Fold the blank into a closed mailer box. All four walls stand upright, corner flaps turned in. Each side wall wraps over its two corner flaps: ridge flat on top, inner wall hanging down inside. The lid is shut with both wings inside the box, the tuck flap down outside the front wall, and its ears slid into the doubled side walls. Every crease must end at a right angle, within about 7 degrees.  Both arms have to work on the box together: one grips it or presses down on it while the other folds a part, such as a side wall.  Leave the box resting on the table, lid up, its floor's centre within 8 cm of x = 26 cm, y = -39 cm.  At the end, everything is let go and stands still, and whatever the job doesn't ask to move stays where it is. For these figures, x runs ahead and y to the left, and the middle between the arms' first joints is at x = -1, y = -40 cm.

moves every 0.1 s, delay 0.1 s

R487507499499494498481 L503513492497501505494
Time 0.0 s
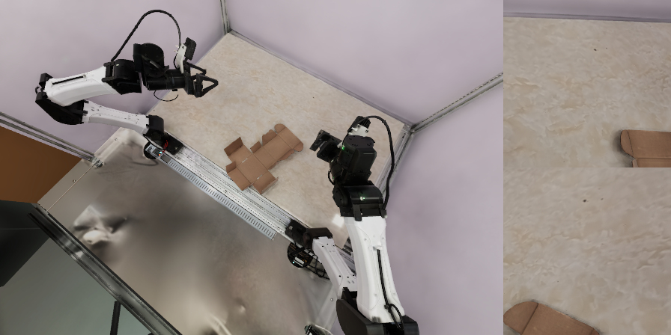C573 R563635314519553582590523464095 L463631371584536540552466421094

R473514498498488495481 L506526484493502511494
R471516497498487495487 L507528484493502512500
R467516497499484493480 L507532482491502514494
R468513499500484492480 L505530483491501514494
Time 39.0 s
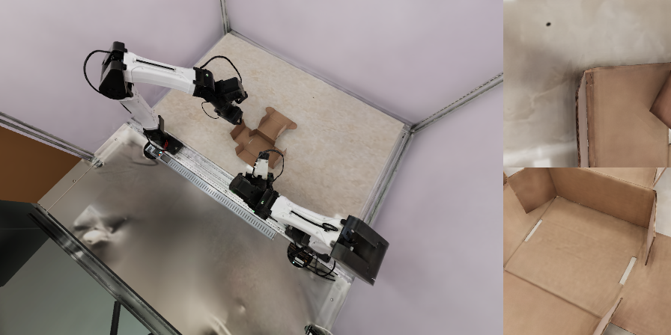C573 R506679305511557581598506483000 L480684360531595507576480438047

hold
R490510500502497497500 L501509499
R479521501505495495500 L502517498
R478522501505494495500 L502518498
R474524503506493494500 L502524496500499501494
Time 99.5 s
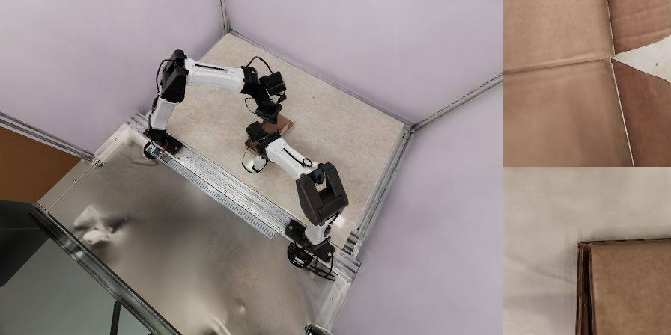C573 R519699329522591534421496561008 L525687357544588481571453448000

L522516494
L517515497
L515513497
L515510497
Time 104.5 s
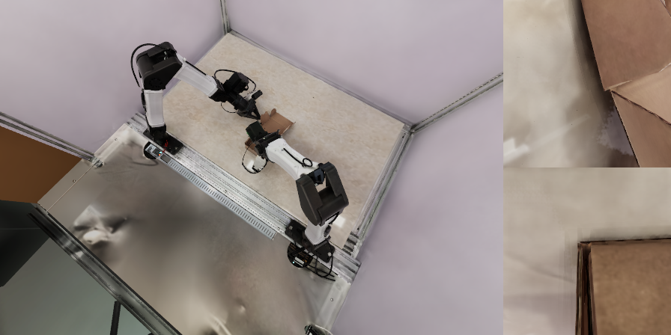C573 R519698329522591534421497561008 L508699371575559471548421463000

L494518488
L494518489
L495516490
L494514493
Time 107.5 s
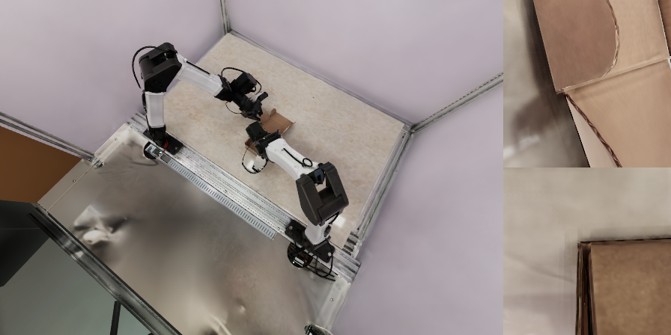C573 R519698329522591534421497561008 L513696367570565471553425460000

L507488503
L506489503
L506489504
L506489504
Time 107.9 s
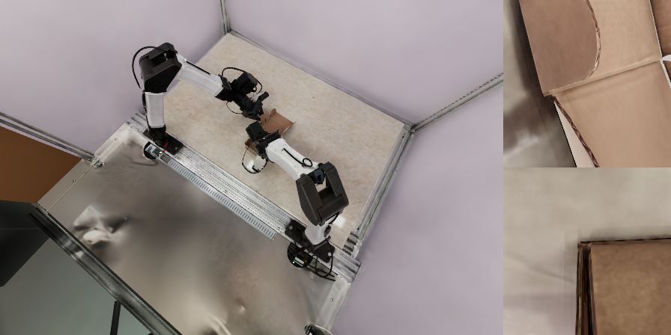C573 R519698329522591534421497561008 L513695367570565471553425460000

L505490504
L503493502
L501496501
L500497501
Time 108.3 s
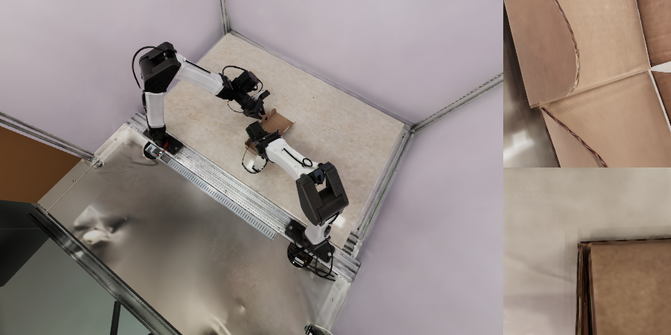C573 R519698329522591534421497561008 L515694367571565472554425461000

L501496501
L501496500
L501496501
L501497500
L501497501
L500497500
L500497500
L500497500
L500497500
L500497500
hold
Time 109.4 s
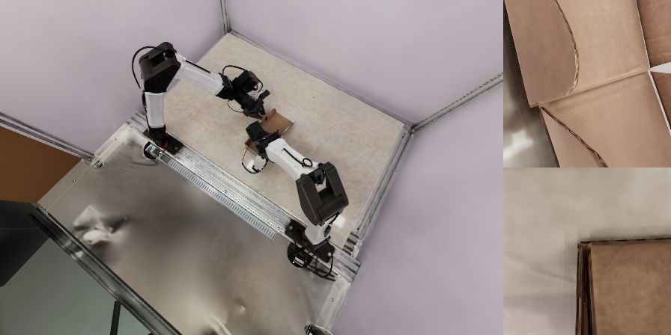C573 R519698329522591534421497561008 L515693367571565472554425462000

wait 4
L501502499
L503502498
L504502497
L505502496
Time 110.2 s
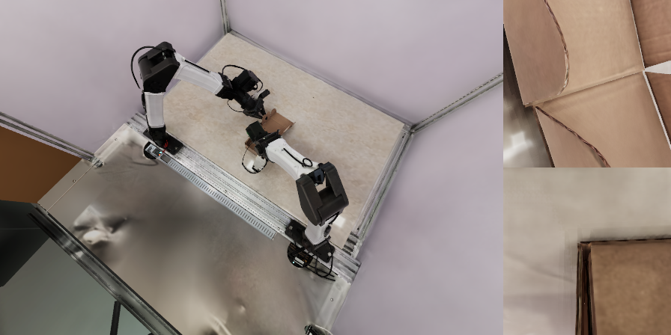C573 R519698329522591534421497561008 L515693367571565472553425461000

L505502496
L504502498
L504502499
L504502500
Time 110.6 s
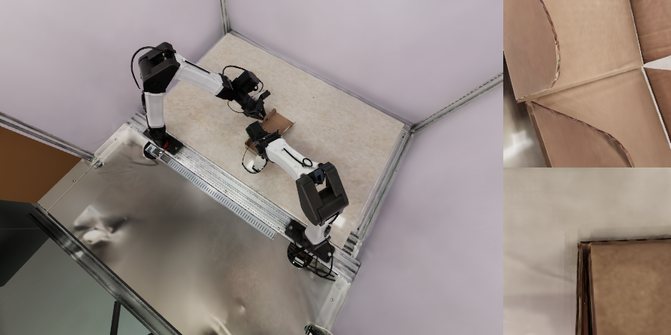C573 R519698329522591534421497561008 L515693366571565472553425461000

L504502500
L504502500
L503503500
L501504500
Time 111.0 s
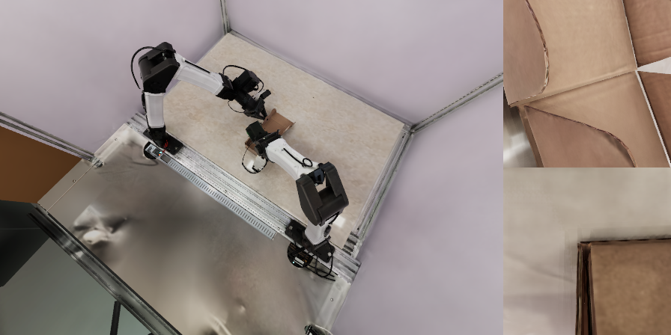C573 R519698329522591534421497561008 L516692366571564472553425461000

L500506500
L499506500
L499506499
L499505500
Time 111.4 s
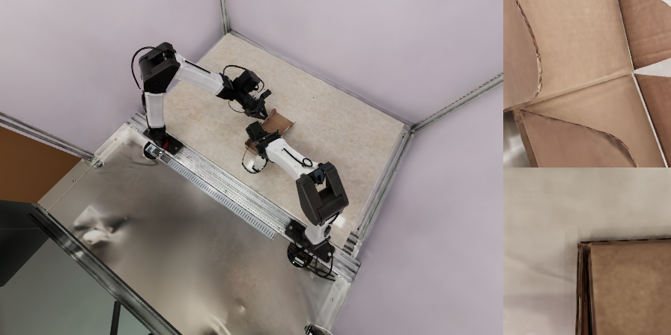C573 R519698329522591534421497561008 L516692366572564472553424461000

L499503500
hold
hold
hold
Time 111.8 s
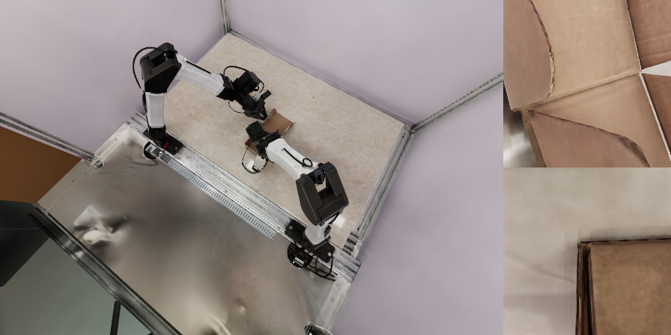C573 R519698329522591534421497561008 L516693366571565472553425461000

L491498505501500502500
L481495510502500504500
L480482510506501510500
L481467509510502515500
L485450510513503517500
L486442508515503519500
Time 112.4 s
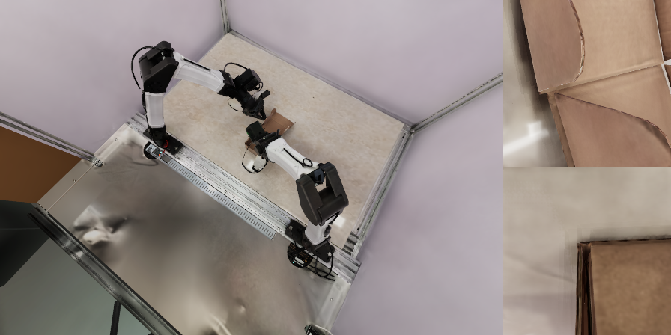C573 R519698329522591534421497561008 L514691368565572474560431458000

L479462504510503517500
L474487496506503515500
L483505485504503517514
L499506478505502518513
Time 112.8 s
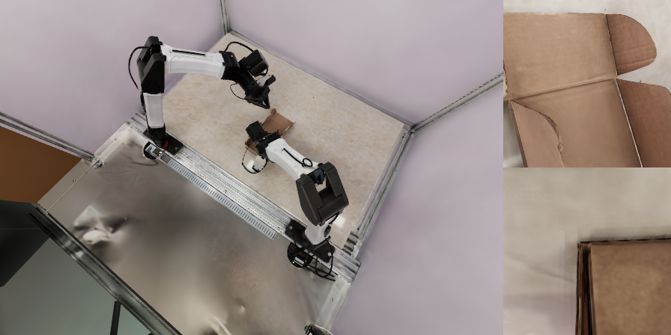C573 R519698329522591534421497561008 L515677371558580482565442451001

L509500478505503514511
L515504476505502515513
L511512478505500519513
L507511485505498518508
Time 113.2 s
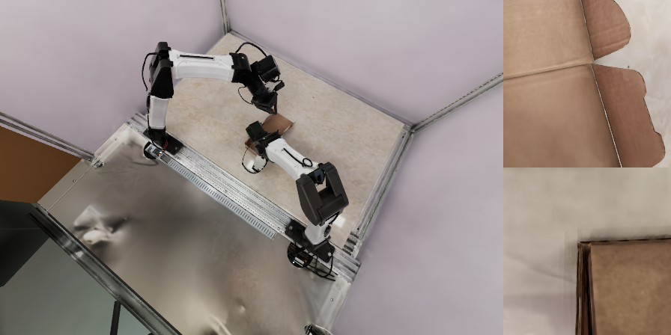C573 R519698329522591534421497561008 L523675363550585484566450444021

L507517487504497516500
L503524486503498516500
L509526488503498515500
L511527489503498514500
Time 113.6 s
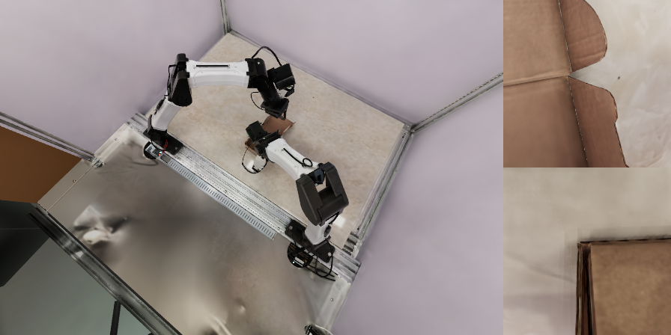C573 R519698329522591534421497561008 L532678358543589488570458442026

L502524491502498513500
L490517495501498512500
L483509500500498510500
L484507499500498507500
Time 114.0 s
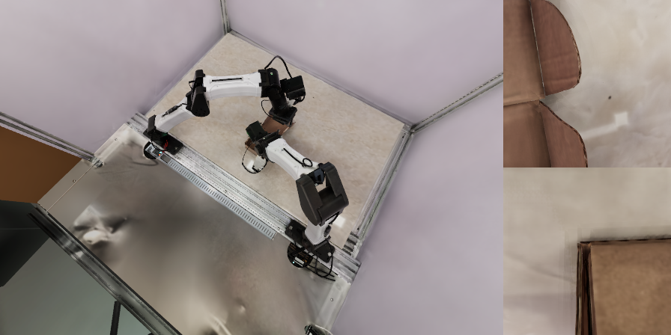C573 R519698329522591534421497561008 L537684354537592489573464441026

L488511496500498505500
L489515494501498505500
L491509492501499503500
L495498493
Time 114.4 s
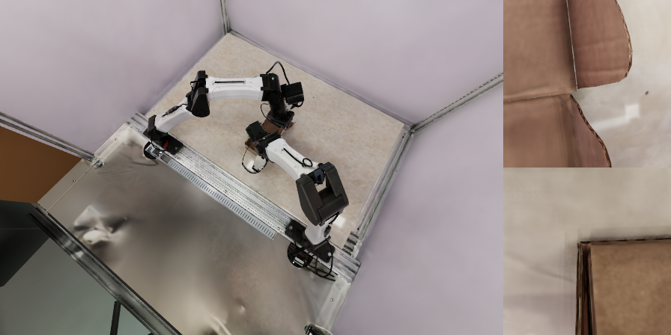C573 R519698329522591534421497561008 L534692353531595489576469442026

L497492496
L496489498
L497486499
L495489497
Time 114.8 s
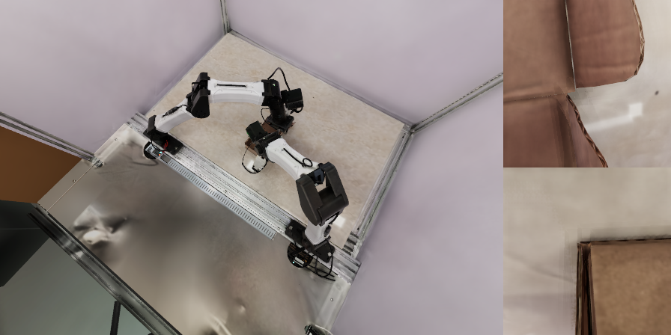C573 R519698329522591534421497561008 L535695351530595489575469442026

L494490496
L494488496
L495484497
L495482499
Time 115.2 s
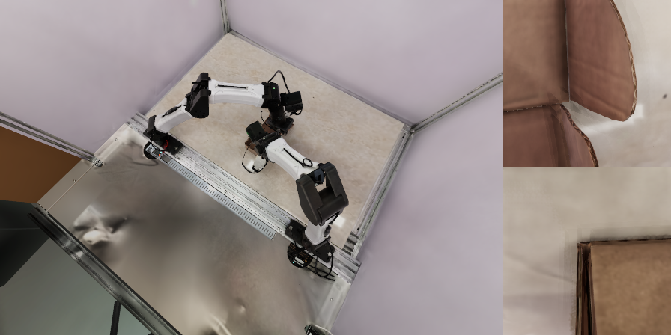C573 R519698329522591534421497561008 L535698350531595490575469442026

L494482500
L493482500
L493483500
L494483500
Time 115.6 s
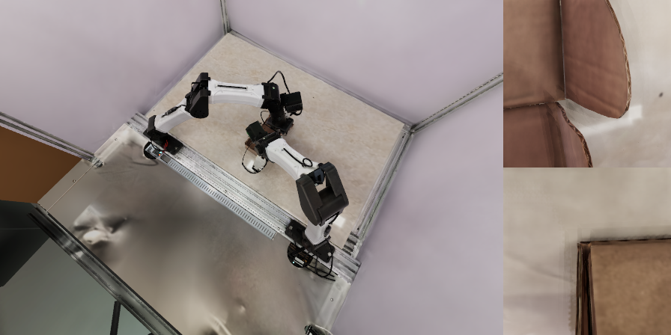C573 R519698329522591534421497561008 L534697350531595490576469442026

L497487500
L497495500
L496504500
L496508500
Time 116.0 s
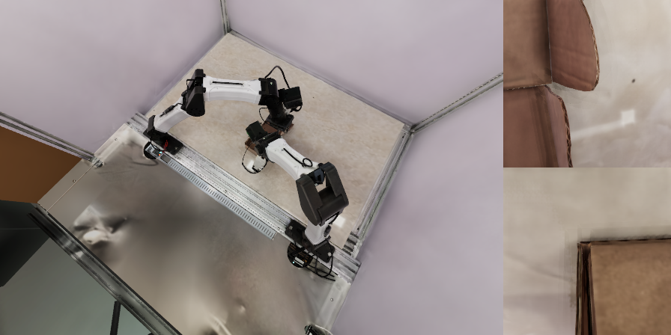C573 R519698329522591534421497561008 L534691350534593490575467442026

L496508500
L497507500
L498506500
L499505500
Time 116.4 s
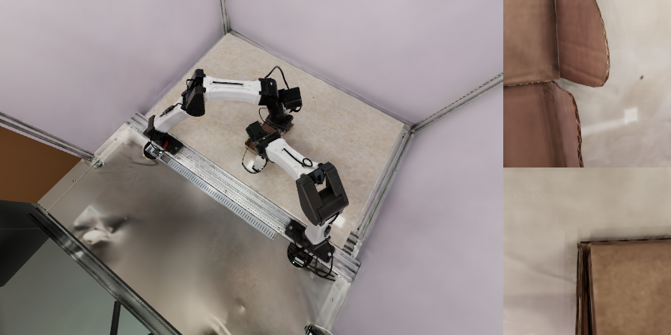C573 R519698329522591534421497561008 L533692350533594490575468442026

L500504500
L500504500
L501504500
L500504500
L501504500
L501504500
L501503500
L501503500
L501503500
L501503500
hold
L501498500
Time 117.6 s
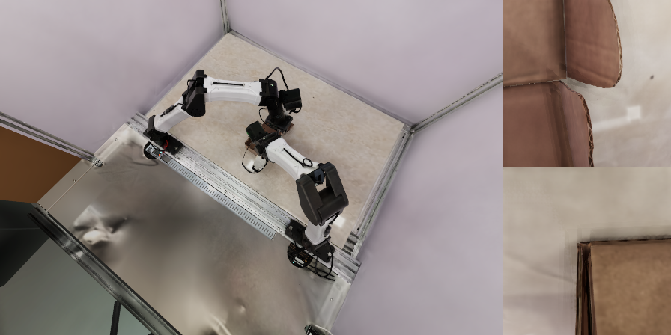C573 R519698329522591534421497561008 L533693350531594490576469442026

L502497500
L502497500
L502490500
L502484499
L500476500498500496500
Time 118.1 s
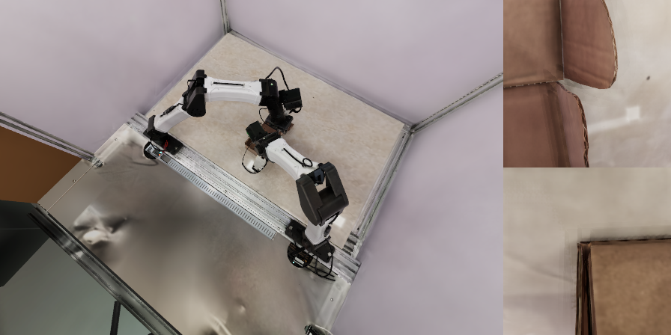C573 R519698329522591534421497561008 L534692350532594490575468442026

L496472501496500494500
L493469502495500493500
L495454503493500488500
L502449502494500486500
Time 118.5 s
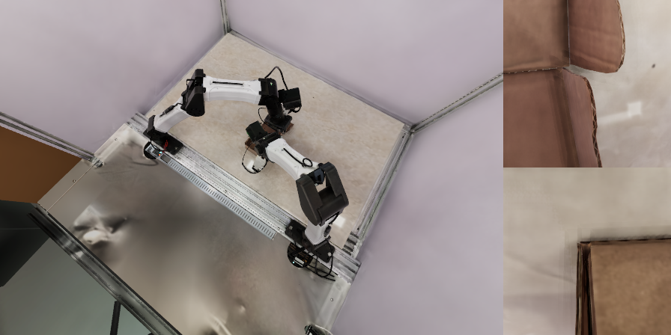C573 R519698329522591534421497561008 L531691349531594489576469443026

L505455504496500487500
L498467512501499493500
L487480518506498499500
L478482524510497503500
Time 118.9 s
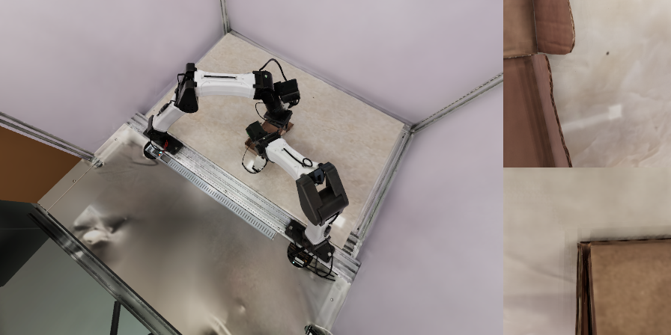C573 R519698329522591534421497561008 L532683349538592487573462443026

L472481530513497505500
L470481531516497506500
L470484530517498506500
L476487524514499505500
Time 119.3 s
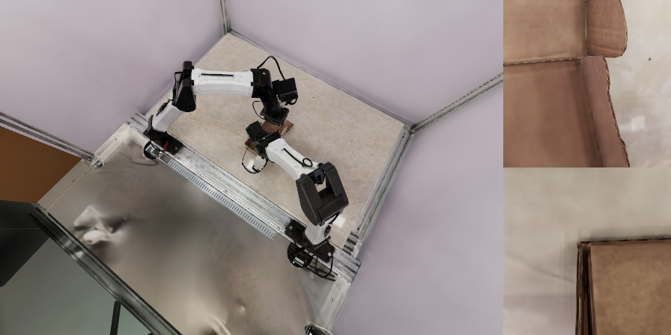C573 R519698329522591534421497561008 L527682354533595497576472442026

L478489521513500505507
L480489519513500505507
L480489518512500505505
L482489514510500504500
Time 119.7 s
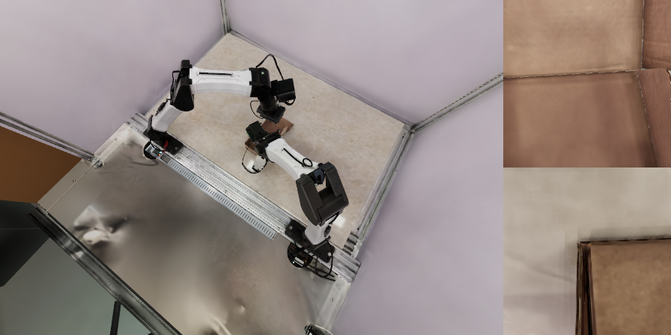C573 R519698329522591534421497561008 L522683359527596508578483440032

L483488513509500503500
L484488512508501503500
L484487512508501503500
L484486511508501503500
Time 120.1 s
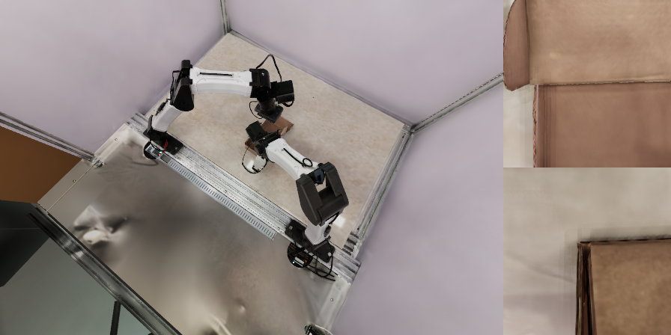C573 R519698329522591534421497561008 L520684362522596515580491440033

L484486511509501503500
L485487509508501502500
L488486506506501501500
L490484504504502500500
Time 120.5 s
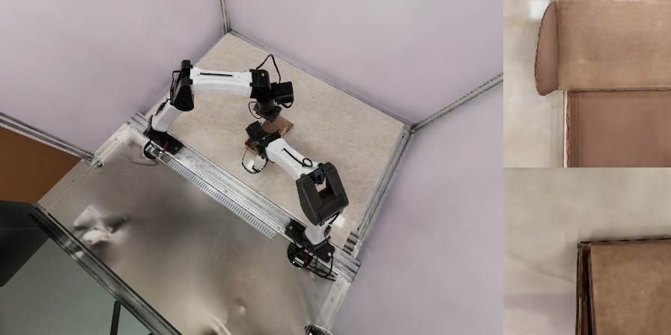C573 R519698329522591534421497561008 L517685364518596521580498440033

L493483503503502499500
L493483503503502498500
L493483503502502498500
L494484502502501498500
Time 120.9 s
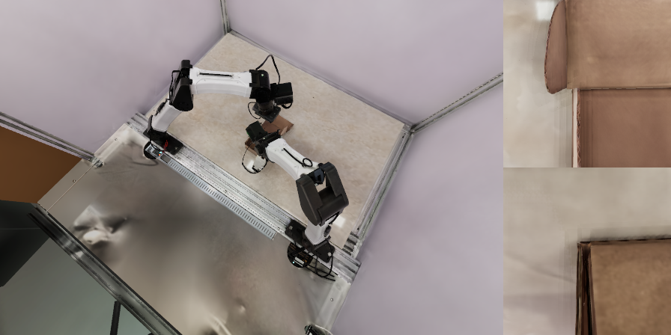C573 R519698329522591534421497561008 L516684364517596522580499440033

L499488502
L499497502
L499505501
L499507500
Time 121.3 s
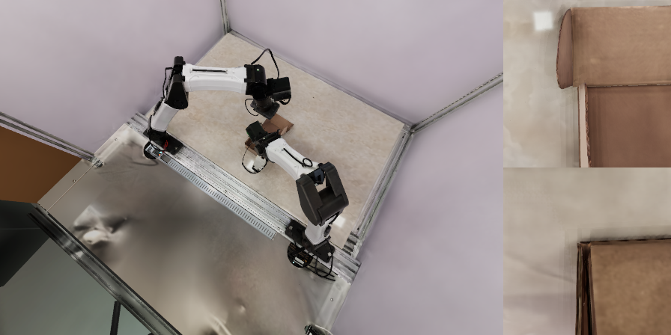C573 R519698329522591534421497561008 L515679365521595524579498439033

L499506500
L500506500
L500505500
L500505500
L500505500
L500505500
L500505500
L500505500
L500505500
L500504500
L500503500
hold
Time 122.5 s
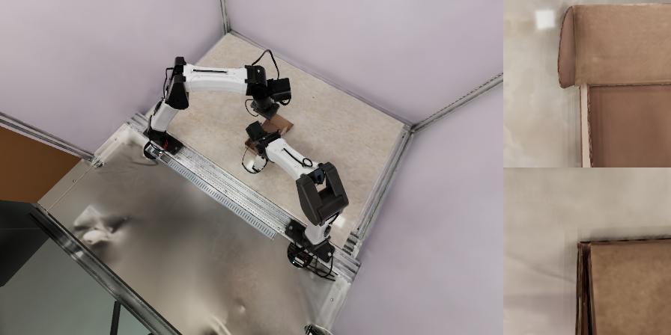C573 R519698329522591534421497561008 L515680365520595523579499439033

hold
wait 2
L495499505496500495491
L489499509491500491492
L485497512488501486483
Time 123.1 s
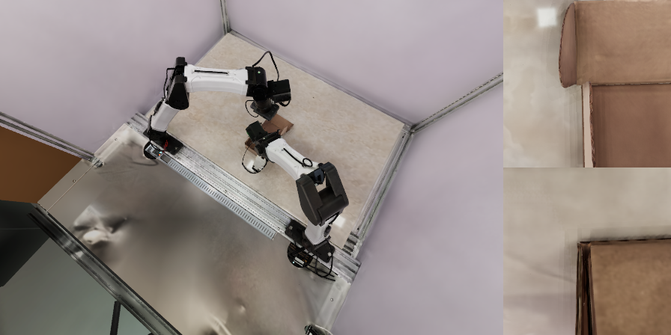C573 R519698329522591534421497561008 L513683365518596522579500439027

L491480517486500479488
L495479519485500477480
L501476516485502474487
L505481509484504472500
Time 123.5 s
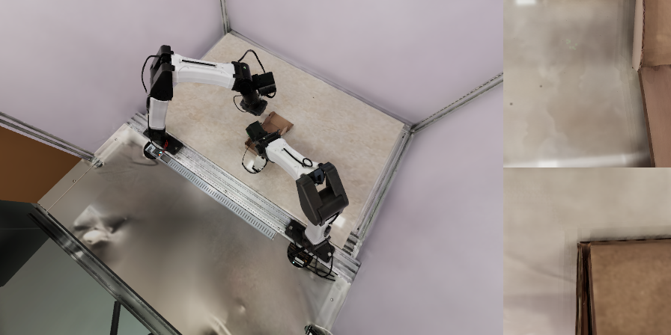C573 R519698329522591534421497561008 L504686370524597511581486443002

L507486505483505471500
L510489503483505470500
L511490502482506470500
L512489503482506469500
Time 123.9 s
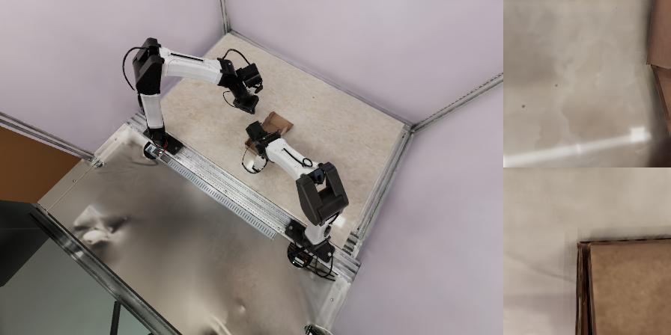C573 R519698329522591534421497561008 L499690373538592495578465449000

L512486504483506468500
L516492498485506467500
L519498492487506467500
L522504487489505467500
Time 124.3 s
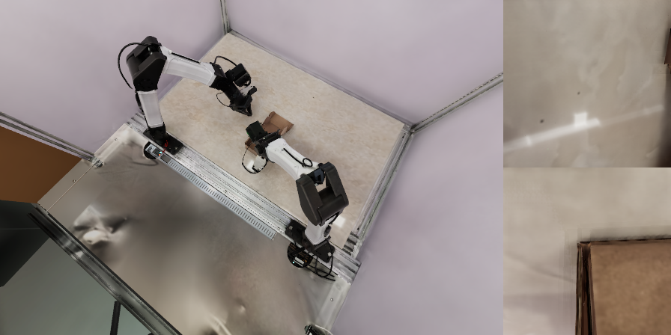C573 R519698329522591534421497561008 L497698374553582479571443458000

L524508488489504468500
L531506486492503474500
L535501485495502480500
L533491486498502484500
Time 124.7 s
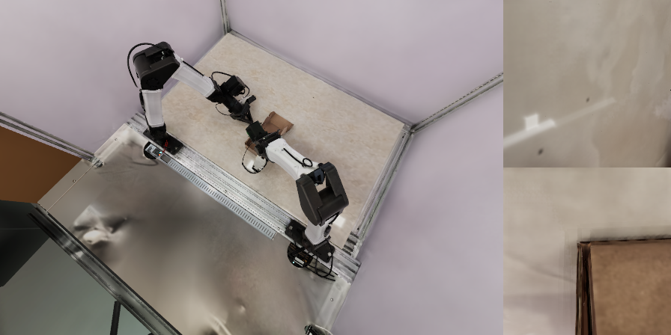C573 R519698329522591534421497561008 L500705370568568471558427464000

L528492483499502490500
L524493483499501493500
L522493487499500495500
L518493492500500496500
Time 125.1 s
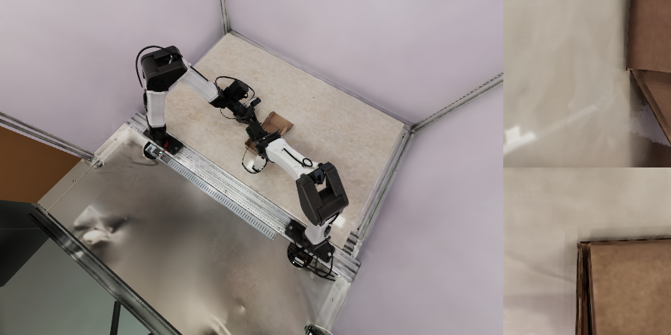C573 R519698329522591534421497561008 L506705366572562470552422464000

L517493494500500496500
L516493495500500497500
L517493494500500496500
L517493493500501496500
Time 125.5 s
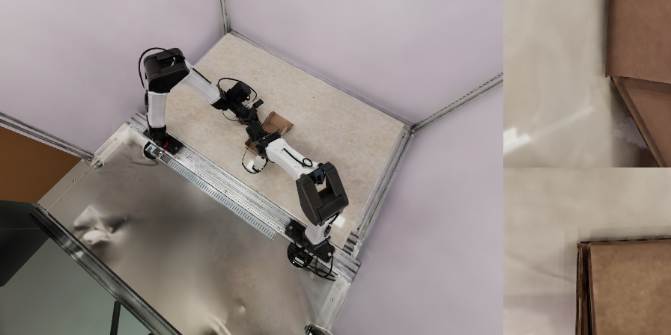C573 R519698329522591534421497561008 L509705364573562470552422465000

L516493493500501497500
L516493493500500497500
L513493494500500497500
L510493496500500497500
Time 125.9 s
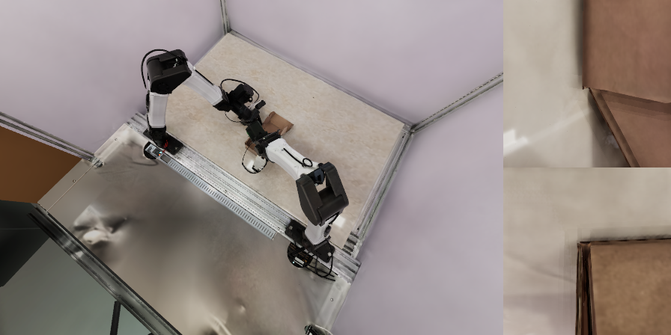C573 R519698329522591534421497561008 L512705362573561470551422465000

L508494498500501497500
L508493499500501497500
L508493498500501497500
L508494498500501497500
L507494499500501497500
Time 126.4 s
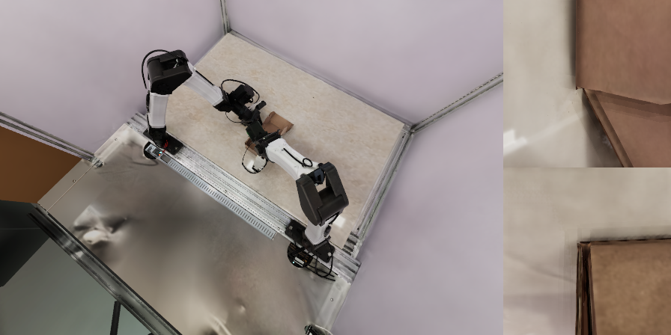C573 R519698329522591534421497561008 L512705362573561470551422465000

L506494499500501497500
L505494500
L504494500
L504494499
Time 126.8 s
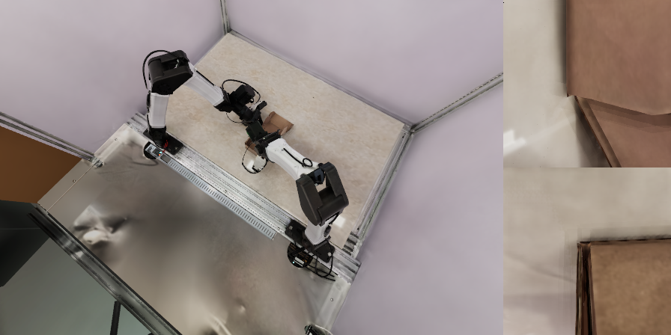C573 R519698329522591534421497561008 L513705362573561470551422465000

L503495499
L502496499
L501497499
L501497499
